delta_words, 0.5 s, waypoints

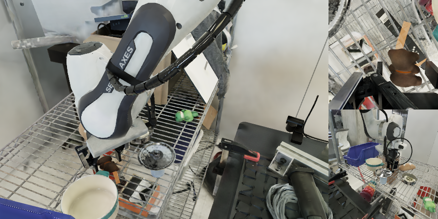R -158 548 470, -1 100 0, -79 0 -61, 65. Camera 564, 0 61 80, 100 0 0

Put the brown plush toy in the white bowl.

R left 2 up 1 tipaway 0 close 40
